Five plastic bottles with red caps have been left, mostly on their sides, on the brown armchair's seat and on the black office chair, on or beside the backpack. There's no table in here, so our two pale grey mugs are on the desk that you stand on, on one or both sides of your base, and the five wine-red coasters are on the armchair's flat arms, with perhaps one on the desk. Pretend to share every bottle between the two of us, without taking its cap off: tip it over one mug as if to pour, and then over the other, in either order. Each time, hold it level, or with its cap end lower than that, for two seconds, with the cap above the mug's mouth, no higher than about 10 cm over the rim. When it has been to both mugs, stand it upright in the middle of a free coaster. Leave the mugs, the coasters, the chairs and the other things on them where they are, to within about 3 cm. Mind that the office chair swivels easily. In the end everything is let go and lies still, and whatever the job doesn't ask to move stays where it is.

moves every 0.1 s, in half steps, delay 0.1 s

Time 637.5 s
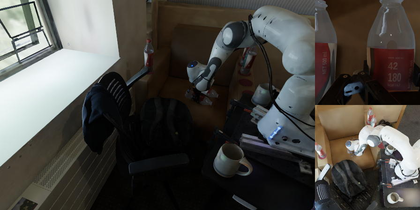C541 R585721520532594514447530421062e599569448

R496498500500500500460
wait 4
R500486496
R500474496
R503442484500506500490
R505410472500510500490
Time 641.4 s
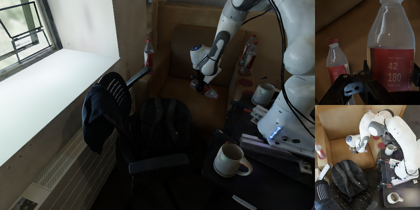C541 R584689503533594507429530436062e596530444

R263362348502518504490e426386411
R326376367500514498490e443396422
R328348319500514496490e445374396
R338328265500516494490e458360372
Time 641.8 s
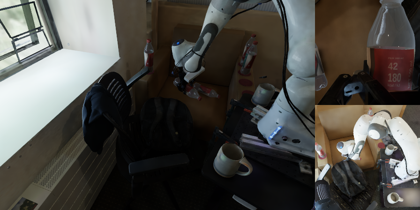C541 R550676487529596506424527441062e586522435

R392362308500514494490e480386397
R395338252504510490490e484370367
R455380328504508490490e500404402
R460358266507508486490e510390369
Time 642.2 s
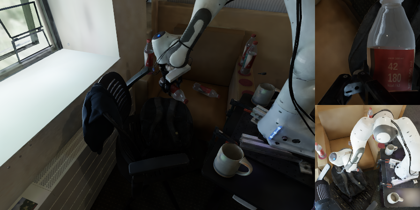C541 R527660460529596504420526445062e580509422

R482338211513508481490e525378339
R500368266511506483490e528400367
R535354236521502481490e549392340
R551394338519502487490e551422386
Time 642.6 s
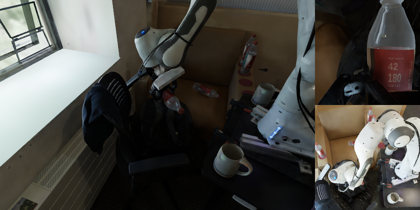C541 R516640416535594505420532449062e579495402

R586388314525502485490e573418371
R620386305533502483490e596420358
R606408351527502487490e583438384
R626406356536500488490e603440377
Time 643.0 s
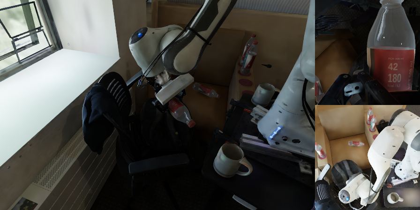C541 R524627385542590512423542453062e585485385

R641412384540500490490e617448385
R652420401544502492490e623456393
R637430428542500496490e618464409
R605444463532500499490e601474434
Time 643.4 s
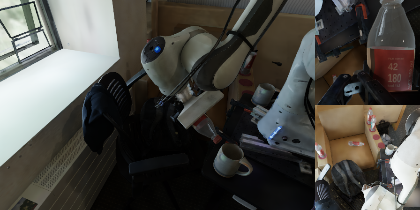C541 R542618363547584526426554460062e595479370

R564460497520500501490e574484461
R535472519512502501490
R517480527508504500490
R513484523506504498490
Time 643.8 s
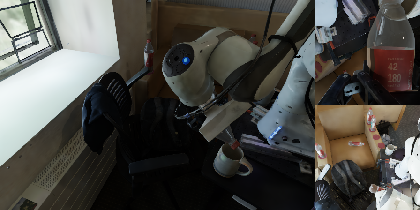C541 R551613357546582535426556464062e604477364

R511486518506502498490
R511486514506502498490
R509486512
R506488510
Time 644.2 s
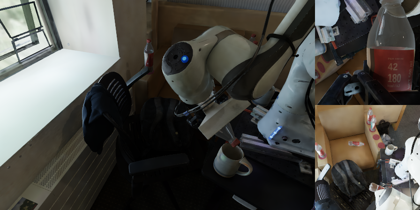C541 R552613359547581535426558466062e605476364

R504492506
R502496502
hold
hold
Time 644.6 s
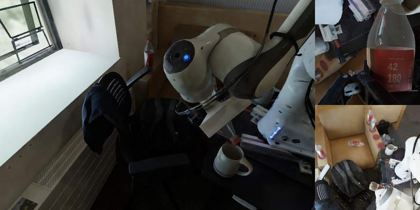C541 R552611360547581536426558467062e607476363

hold
hold
hold
hold
